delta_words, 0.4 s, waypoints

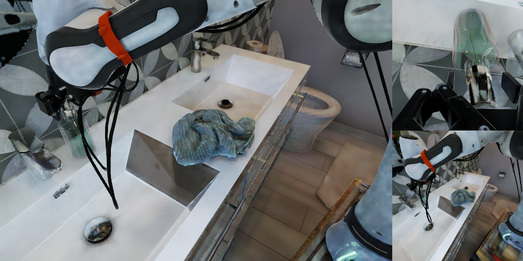R -330 365 501, -35 92 15, -40 0 -92, 61. Camera 518, 1 65 76, 100 -1 0

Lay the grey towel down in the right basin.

R right 20 up 37 near 6 tipaway 0 open 1
